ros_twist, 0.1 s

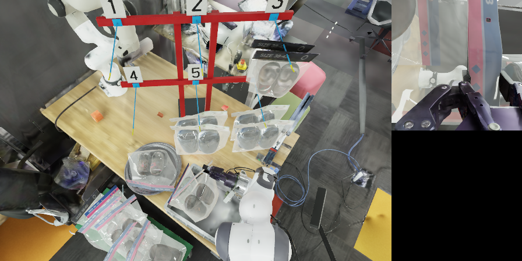R 628 -14 271, 58 82 5, -8 -1 100, 40. Camera 190 140 1439, 49 -12 -86, -22 -98 1

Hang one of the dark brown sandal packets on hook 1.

twist: {linear: {x: -0.072, y: -0.043, z: 0.170}, angular: {x: 0.00, y: 0.00, z: 0.00}}
gripper: {position: 0.000}
